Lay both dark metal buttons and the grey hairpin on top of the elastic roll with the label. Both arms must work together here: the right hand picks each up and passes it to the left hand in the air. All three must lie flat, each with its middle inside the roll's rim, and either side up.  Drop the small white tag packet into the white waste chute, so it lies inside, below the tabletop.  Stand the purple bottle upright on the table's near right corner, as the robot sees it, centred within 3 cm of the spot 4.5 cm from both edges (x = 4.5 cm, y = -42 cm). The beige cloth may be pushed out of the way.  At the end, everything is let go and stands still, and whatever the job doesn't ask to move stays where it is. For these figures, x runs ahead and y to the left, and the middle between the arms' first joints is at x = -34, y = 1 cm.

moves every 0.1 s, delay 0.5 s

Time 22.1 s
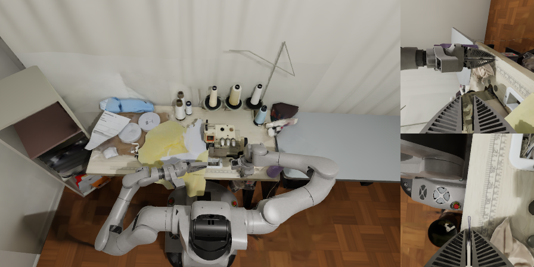C558 R568834378500600500491500600006e629725332 L511792377591526531475597492016e394772281

hold
R500501500
R500502500
hold
R500502500
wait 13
R500502500500500500495
R500502500500500500495
R500500500
hold
hold
R500500500500500500507
hold
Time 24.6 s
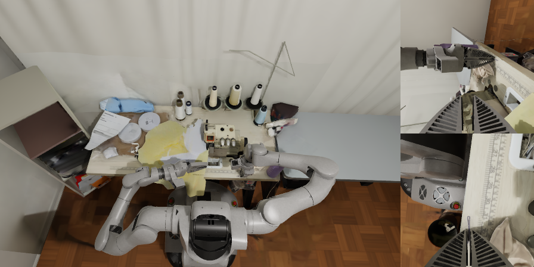C558 R568834378500600500491500600004e629725332 L511792377591526531475597492016e394772281

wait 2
R500496500 L502501501
R500492500 L505501501
R500487500 L506501503
R501483501 L505501504
R499482502 L506501504
R498482504 L506501504500499500500
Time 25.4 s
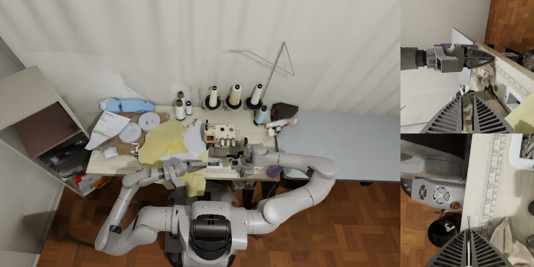C558 R568833378500600500491500600004e629725332 L512792377592526531476597492016e394772281

R495484505500499501500 L506501504
R493485505500497502500 L506501503
R489485506500497503500 L506501503501499500500
R487485507500497503500 L506501503
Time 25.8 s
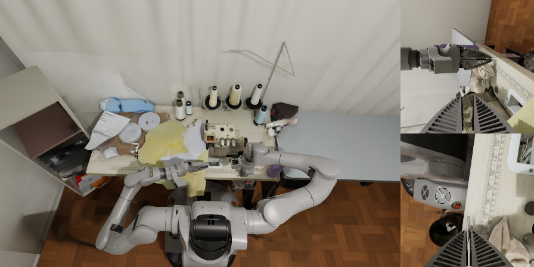C558 R568828377500600499491501600004e630723331 L514793377592526531476597492016e395773282

R487487506500497503500 L506500503
R487488505500496503500e498489504 L506499504
R487487505500496503500e497488504 L506500504500499500500
R487485509500496503500 L506500504
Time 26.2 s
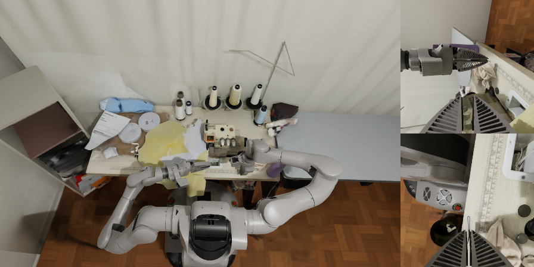C558 R565823378498600499489501599004e630721332 L516794378591526531476597491016e396774283

R487486508500497503500 L506501504
R487487506500497504500 L506501504
R487488505499497504500 L506501504501498501500
R487487505499497503500 L506501504
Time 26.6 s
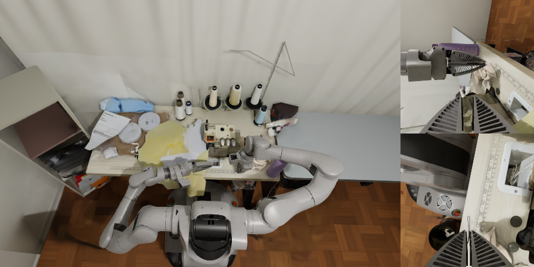C558 R560819379494600498484501599004e629718333 L519794379591525532476597492016e397776284

R487487506500496503500e496489506 L507500502
R487487505500496503500e496488505 L506502502
R487486508500497503500 L506501504
R487487507500497503500 L506500504
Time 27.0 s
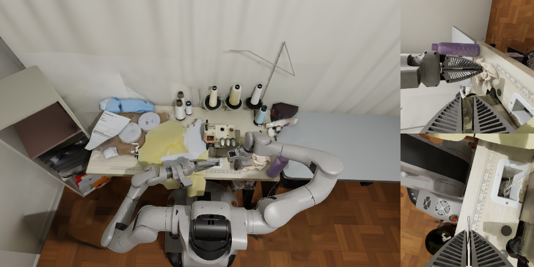C558 R555814382489599496479501598004e628716335 L521795380591526532476597492016e398777285

R487487506500496503500 L505501504
R487487504499496503500 L505501504
R486487505499497503500 L505501504500499500500
R488489504500497503500 L505501504
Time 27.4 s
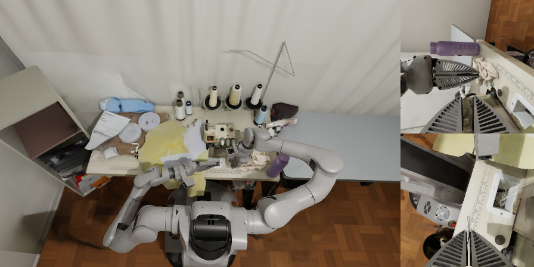C558 R550810383485599494475502597004e627713336 L524796380591526533476597492016e399779285

R492493503500498502500e497489502 L503501503
R493494502499498502500e497488502 L502500503
R494492506 L502501503
R494493504501498501500 L502501503
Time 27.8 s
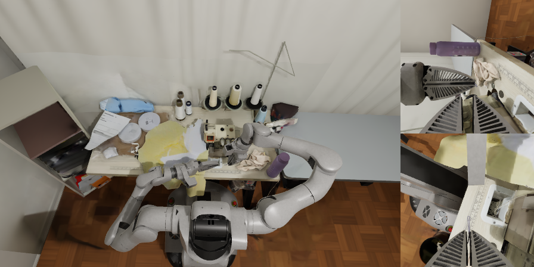C558 R545805385481598493470501596004e625711338 L526796381591526533476597492016e400780287

R495495502 L502501503
R495494503500499501500 L502501503
R497496502 L503502503500498500500
R499498501e499491499 L504502504
